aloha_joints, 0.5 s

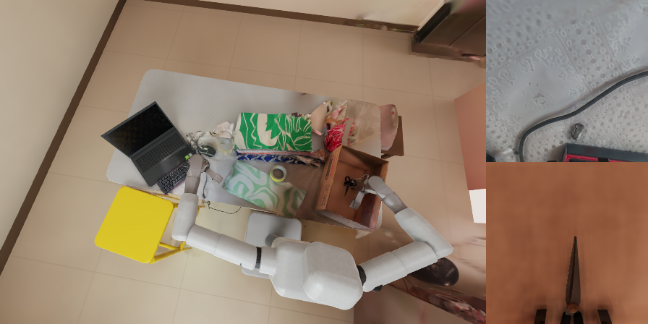R joints 110 56 -136 -88 -23 -38 46, 451 -354 20, 13 -3 -99, 29 96 1, 41. L joints -97 80 108 -74 14 -32 -71, 397 582 63, 7 13 -99, -88 47 0, 33. Camera 149 284 1251, 27 5 -96, 16 -99 0
[-1.693, 1.394, 1.890, -1.295, 0.244, -0.564, -1.236, 0.47, 1.915, 0.972, -2.372, -1.535, -0.409, -0.669, 0.795, 0.59]

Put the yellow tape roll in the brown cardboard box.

[-1.693, 1.394, 1.890, -1.295, 0.244, -0.564, -1.236, 0.48, 1.927, 0.999, -2.318, -1.549, -0.383, -0.704, 0.867, 0.58]
